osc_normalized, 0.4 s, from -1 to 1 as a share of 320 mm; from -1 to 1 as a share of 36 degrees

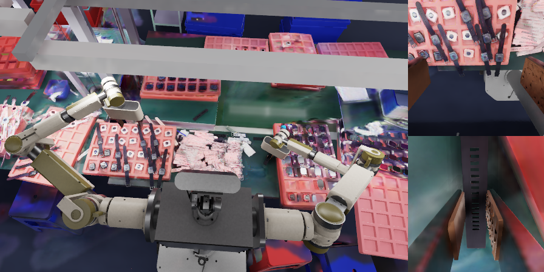R 474 -370 27, 1 0 -100, -50 -87 0, 18. L 417 370 405, 3 0 -100, -3 -100 0, 84. Camera -128 2 1357, 47 2 -88, 7 -100 1

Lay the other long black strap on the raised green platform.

[-0.001, 0.014, 0.072, 0.000, 0.000, 0.000, 0.70, 0.000, 0.000, 0.000, 0.000, 0.000, 0.000, -1.00]
